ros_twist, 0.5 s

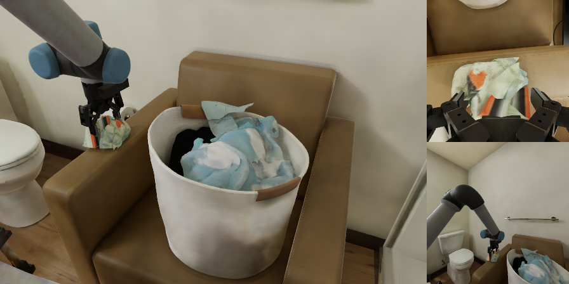R 604 107 -8, 0 0 -100, -99 15 0, 85. Camera -34 -466 467, 78 28 -56, 33 -94 0

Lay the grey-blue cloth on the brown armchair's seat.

twist: {linear: {x: -0.001, y: 0.000, z: 0.056}, angular: {x: 0.00, y: 0.00, z: 0.00}}
gripper: {position: 0.085}
